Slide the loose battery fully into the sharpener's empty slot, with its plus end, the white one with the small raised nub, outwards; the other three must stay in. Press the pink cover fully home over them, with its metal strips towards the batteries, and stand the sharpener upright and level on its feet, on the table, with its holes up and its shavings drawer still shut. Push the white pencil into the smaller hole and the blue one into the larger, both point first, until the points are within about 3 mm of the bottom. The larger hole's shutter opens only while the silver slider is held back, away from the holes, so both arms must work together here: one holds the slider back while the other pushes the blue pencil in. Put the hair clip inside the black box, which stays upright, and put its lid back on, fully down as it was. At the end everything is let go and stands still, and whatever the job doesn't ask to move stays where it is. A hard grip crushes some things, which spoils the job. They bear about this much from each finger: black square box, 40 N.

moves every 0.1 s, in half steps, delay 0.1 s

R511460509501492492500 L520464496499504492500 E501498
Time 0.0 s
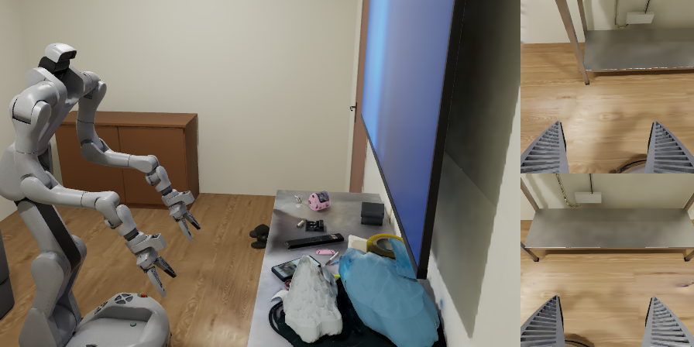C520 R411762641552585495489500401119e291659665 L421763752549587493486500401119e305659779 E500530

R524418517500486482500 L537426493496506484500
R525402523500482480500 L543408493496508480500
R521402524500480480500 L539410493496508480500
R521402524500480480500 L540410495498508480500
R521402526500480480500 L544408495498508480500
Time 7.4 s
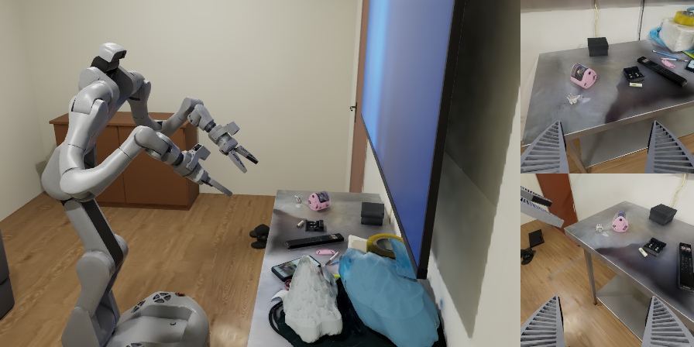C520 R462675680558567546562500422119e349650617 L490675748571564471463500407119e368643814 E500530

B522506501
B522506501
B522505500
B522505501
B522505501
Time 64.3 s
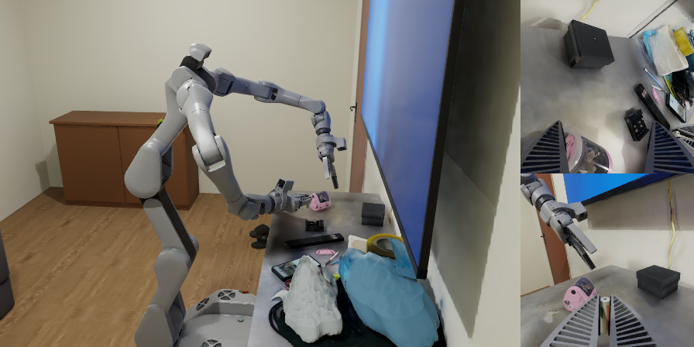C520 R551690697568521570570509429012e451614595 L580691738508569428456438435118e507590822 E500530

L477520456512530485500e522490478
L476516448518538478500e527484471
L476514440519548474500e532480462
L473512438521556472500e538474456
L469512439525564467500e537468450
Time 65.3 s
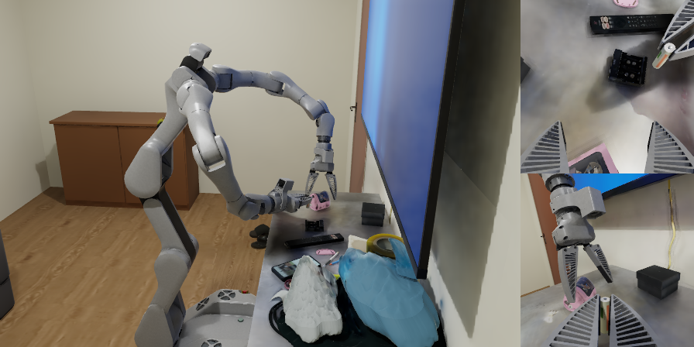C520 R551690697568521570570509429012e451614595 L565703722494594465401491494118e520577803 E500530

L485494510533580468500e516440444
L492490521533576470500e510442445
L497488530533572472500e507444449
L500484540534566476500e501448456
L507482544532558481500e500452460
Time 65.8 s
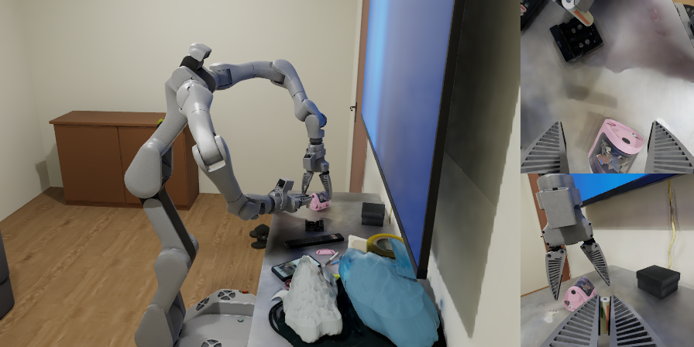C520 R551690697568521570570509429012e451614595 L562704730506600496418507557118e523564790 E500530

L509482543529550485500e496458464
L510484537523540488500e495466472
L507486527517530490500e496474480
L504490516512518495500e497484486
L501496506506508499500e499494494
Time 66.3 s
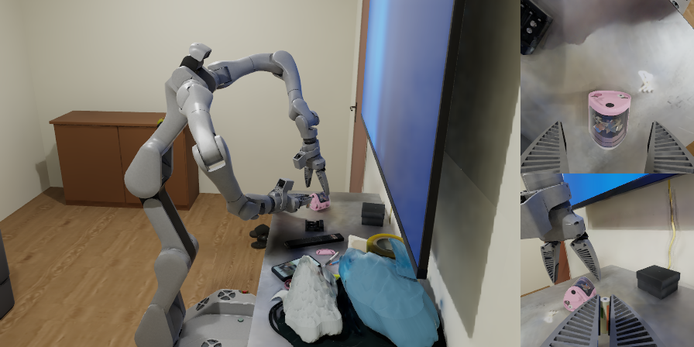C520 R551690697568521570570509429012e451614595 L564700740519597512442501582118e522556783 E500530

hold
hold
hold
hold
hold
hold
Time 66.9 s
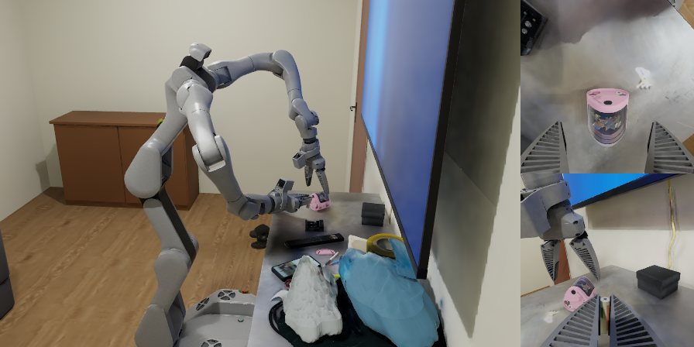C520 R551690697568521570570509429012e451614595 L564700740520597514444500583118e522556782 E500530

hold
L498514500500500500495
L500524502500502500495
L500530502500502500491
L500528502500500500495
L498526500
L500522502
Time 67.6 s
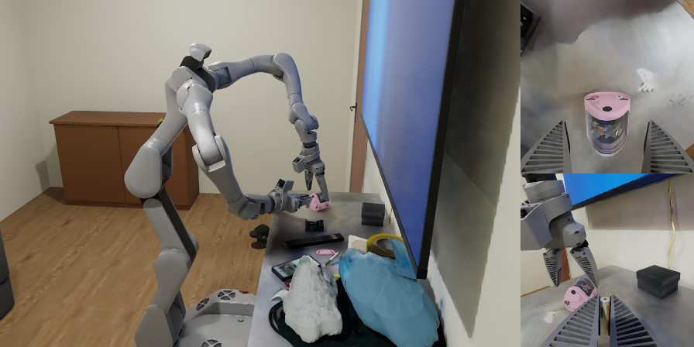C520 R551690697568521570570509429012e451614595 L564705741520597514445499584108e523559781 E500530

L502520502
L504518504
L504516504
L504514504
L502514502
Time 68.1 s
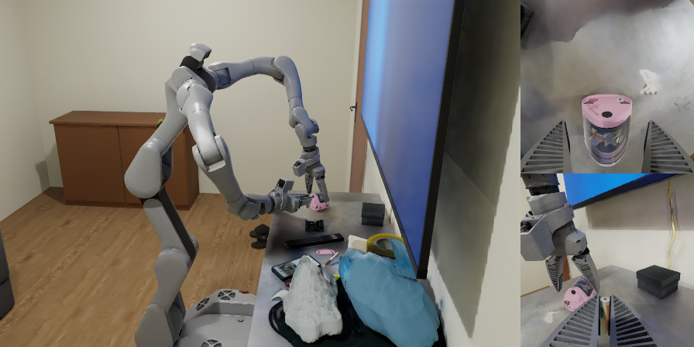C520 R551690697568521570570509429012e451614595 L565709741520597514445499584108e524562780 E500530

L502514502
L502512502
L502510500
L500510500
L500508500
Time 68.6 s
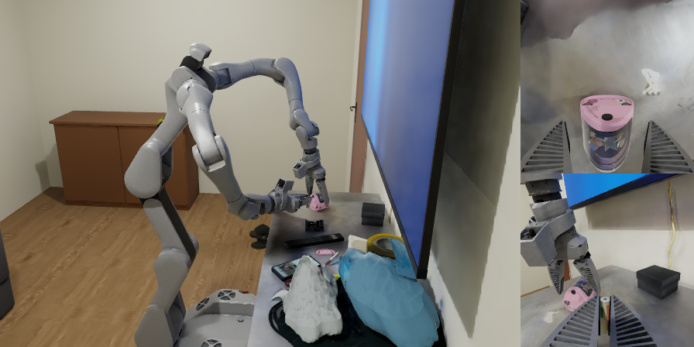C520 R551690697568521570570509429012e451614595 L565712741520597514445499583108e525564780 E500530

L500508502
L502508502
L502508502
L502506500
L500506500
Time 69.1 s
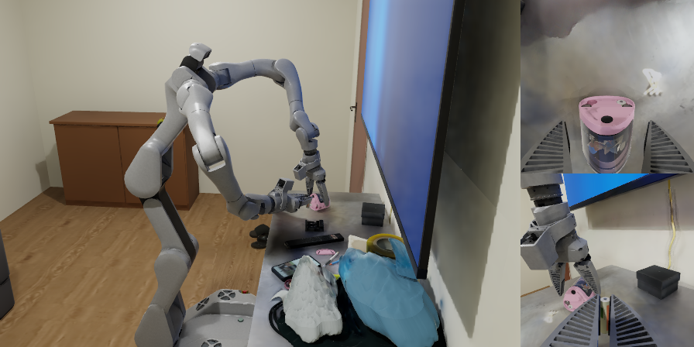C520 R551690697568521570570509429012e451614595 L566714742520597514445499583108e525565780 E500530

L500506500
L502506500
L502506500
L502508500
L500508502
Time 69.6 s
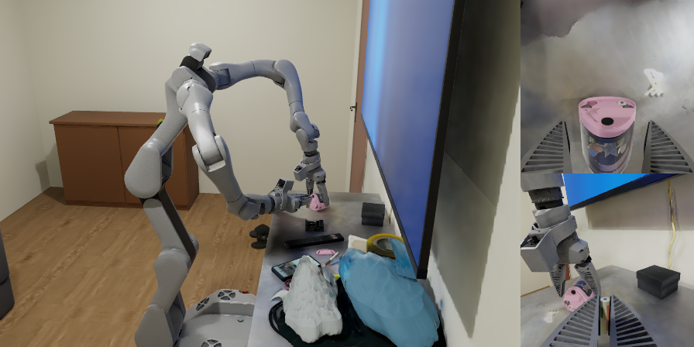C520 R551690697568521570570509429012e451614595 L566715742520597514445499583108e525566779 E500530

L500506502
L500504500
hold
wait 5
L500500502500500500494
L500500500500500500494
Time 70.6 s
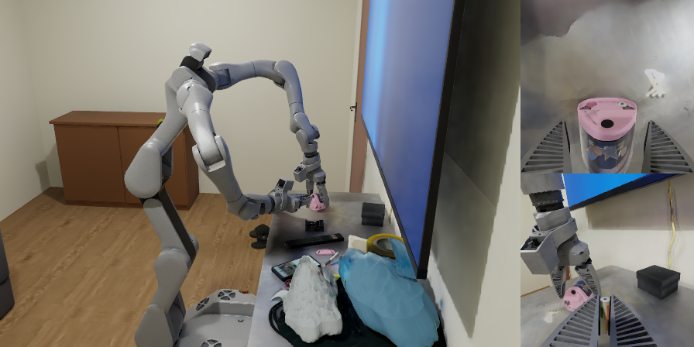C520 R551690697568521570570509429012e451614595 L566716742520597514445499584107e525567779 E500530

L500500500500500500488
L500500500500500500488
L500500500500500500488
L500500500500500500488
L500500500500500500488
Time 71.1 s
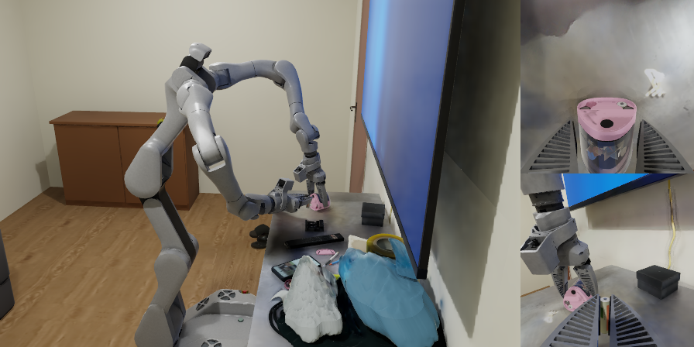C520 R551690697568521570570509429012e451614595 L566716742520597514445499584085e525567779 E500530

L502500500500500500488
L500500500500500500488
L500500500500500500488
L500500500500500500494
L500500500500500500494
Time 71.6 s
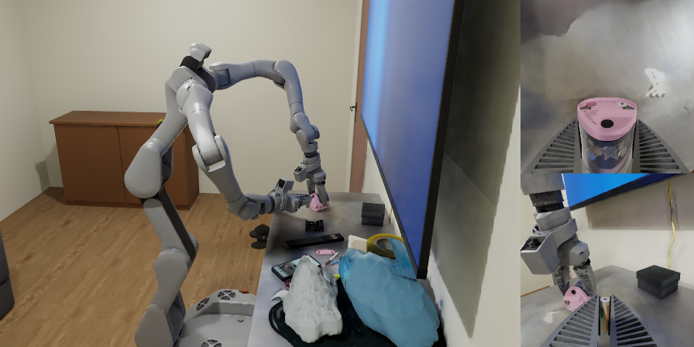C520 R551690697568521570570509429012e451614595 L566716742520597514445499584075e525567779 E500530

L500500500500500500494
L500500500500500500504
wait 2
L500478496494494505500
L497456494491486507500
L501458490485478512500
L503474488484472516500
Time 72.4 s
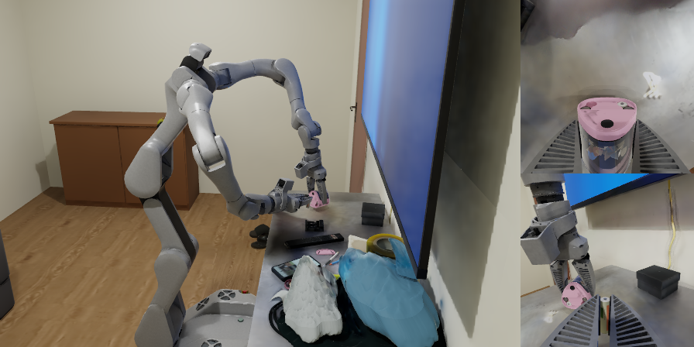C520 R551690697568521570570509429012e451614595 L565712741515598511440501580075e525565783 E500530

L503484492482468518500
L499490490482468518500
L497490490482470518500
L497490490482470518500
L497492490480470516500
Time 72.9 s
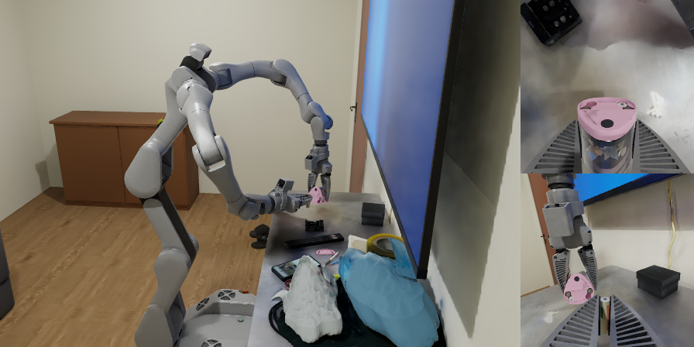C520 R551690697568521570570509429012e451614595 L565707738499600497421501562075e523566790 E500530

L499494490479470514500
L499496490477468512500
L501496488475468509500
L499498490475470509500
L497496490475470509500
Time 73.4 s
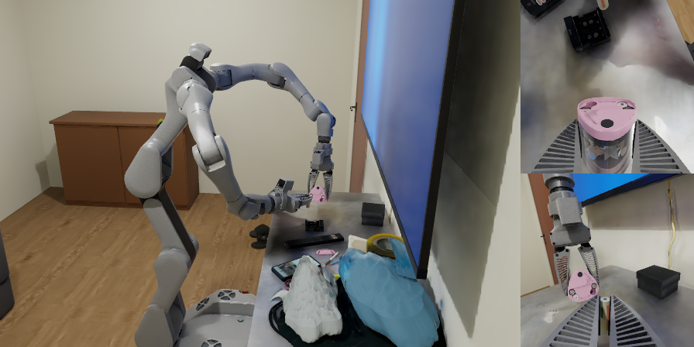C520 R551690697568521570570509429012e451614595 L565706735492597476408502538075e521570800 E500530

L499498488475470509500
L499498488475468509500
L497498488475470509500
L497498490475470507500
L499500490474470503500
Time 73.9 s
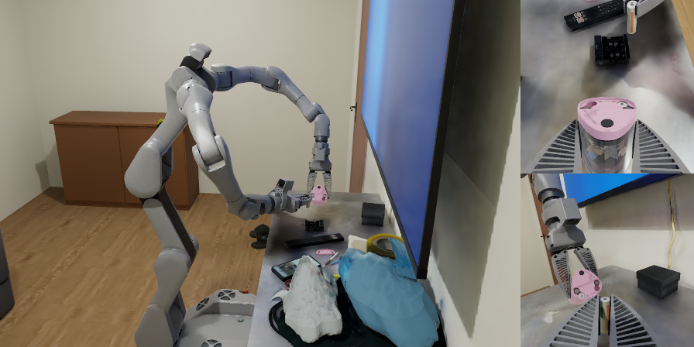C520 R551690697568521570570509429012e451614595 L565706732495589454401501512075e515576812 E500530

L499500490474470499500
L497500488474470499500
L497500488474470499500
L497500490474470499500
L497500490474470499500
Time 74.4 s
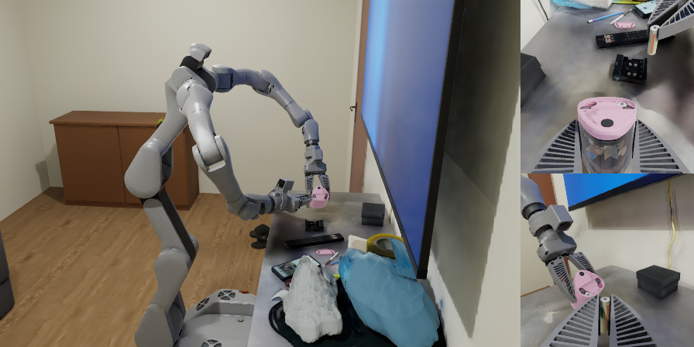C520 R551690697568521570570509429012e451614595 L565706729510577437401502486075e506582823 E500530

L497500490474470497500
L497502490473470495500
L495506490475470493500
L493508491475470491500
L491506493485482495500
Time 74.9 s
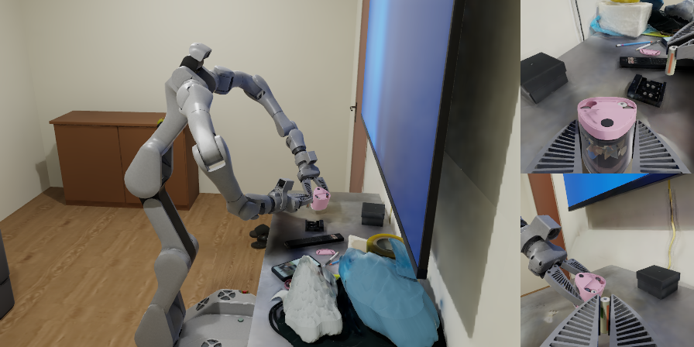C520 R551690697568521570570509429012e451614595 L566707727533560427408502460075e499590829 E500530

L489508493485482495500
L499504492483478492500
L491506493485482493500
L491508493487484493500
L497506492485482493500
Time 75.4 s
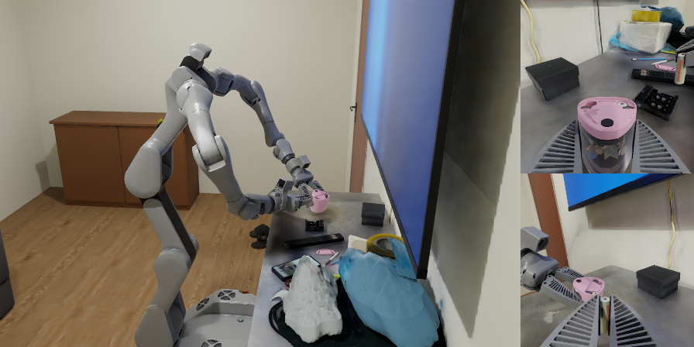C520 R551690697568521570570509429012e451614595 L566708726549548428417502445075e496599830 E500530

L493508491485484493500
L493506493489490495500
L493504495494494499500
L500502496496496498500e509510489
L502500496496496496500e511510487
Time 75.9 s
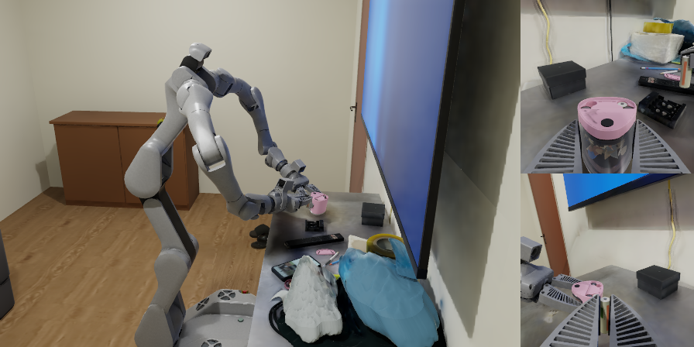C520 R551690697568521570570509429012e451614595 L564710725558541429423500437075e495606827 E500530

L508496495496496496500
L508496495496494496500
L502502498496494498500
L500502496
L504500496496496496500
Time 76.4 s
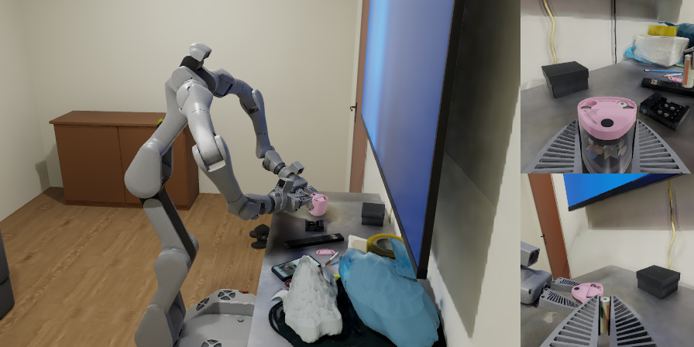C520 R551690697568521570570509429012e451614595 L565711725562538431425500433075e496609825 E500530

L506500497496496496500
L502502496496496498500
L502504498496496498500
L502504498
hold
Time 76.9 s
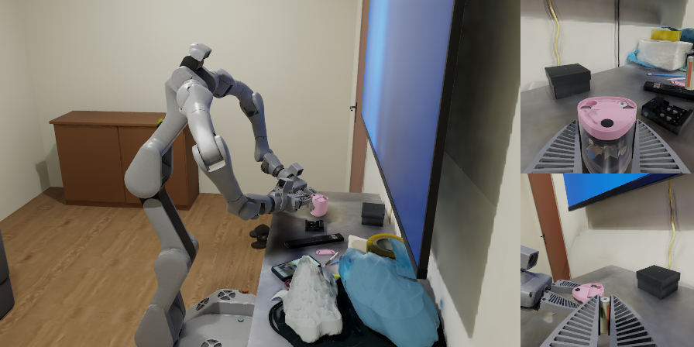C520 R551690697568521570570509429012e451614596 L565711725564534432428499431075e497612823 E500530

hold
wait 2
R516504514e515508507
R556510556496500502500e548522521
R597512604492502505500e585536541
R606506644493500507500e603542560
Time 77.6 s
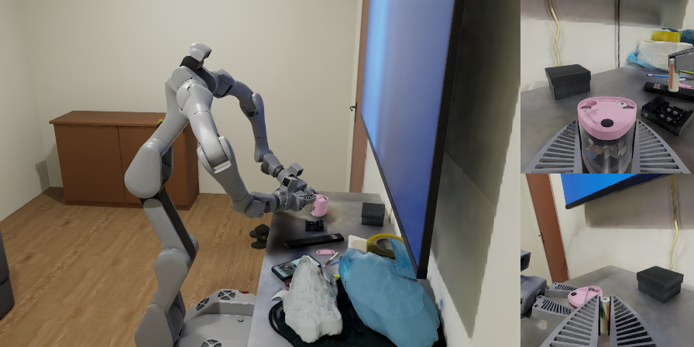C520 R559691703569523569569509428012e456616598 L565711724565534432428499431075e497613823 E500530

R584494648493498507500e597536566
R548492612494496505500e566522549
R518496552e531510525
R503502514
R502502498
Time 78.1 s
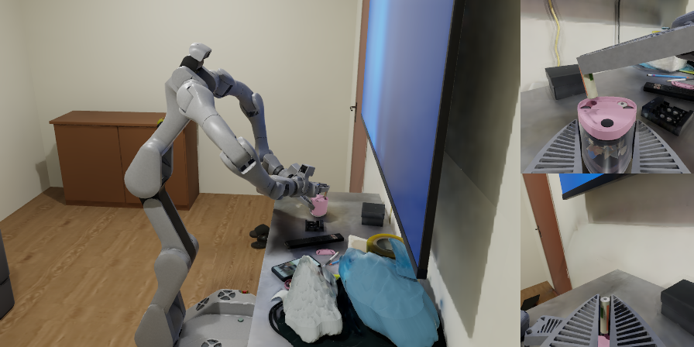C520 R573690727567528569570509429012e473623609 L565711724565534432428499431075e497613823 E500530

R502502498
R502502498
R502502498
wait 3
R502506498
R502512498
R500514500
R496512504
R498508502
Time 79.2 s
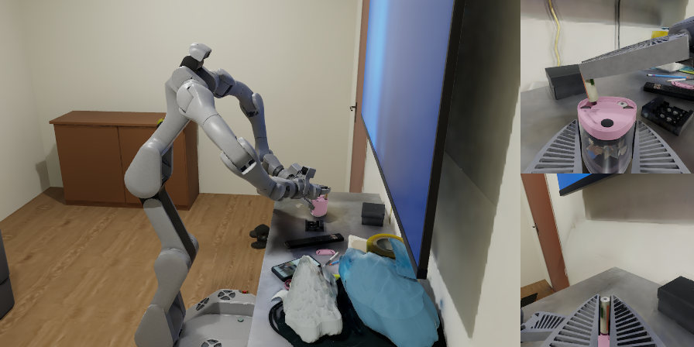C520 R574692726567529568569508428012e473623609 L565711724565534432428499431075e496613823 E500530

R502504502
R502502502
R502504502
R502506504
R502508504
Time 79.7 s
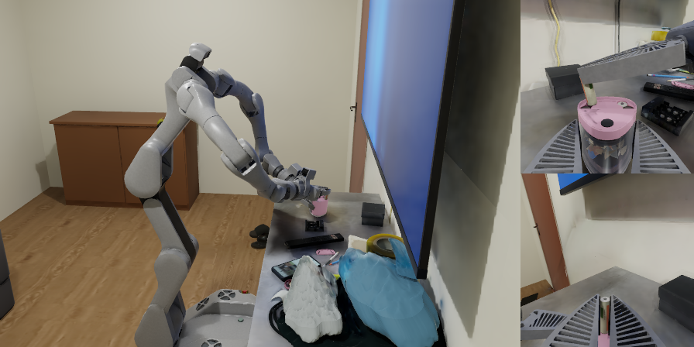C520 R575693727567528569570508429012e473625611 L565711724565534432428499431075e497613823 E500530

R498506500509502493500
R493504495516502484500
R491506495513502487500
R491508495511502491500
R493504495513502489500
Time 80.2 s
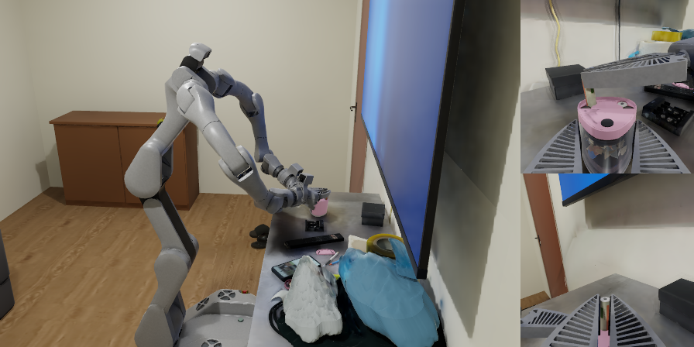C520 R574695726570518570570508429012e470631614 L566711724565534432428499431075e497613823 E500530

R491506495515502486500
R494506497509502491500
R494508499
R498504500
R498506500
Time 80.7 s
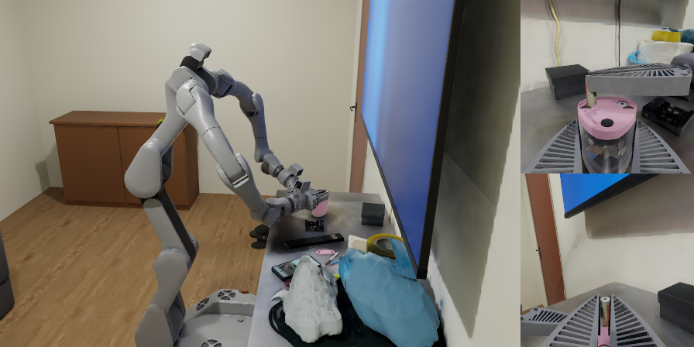C520 R573696725571508570569508428013e467638620 L566711724565534432428499431075e497613823 E500530

R498506500
R498504500
R498504502
R498504502
R498504500
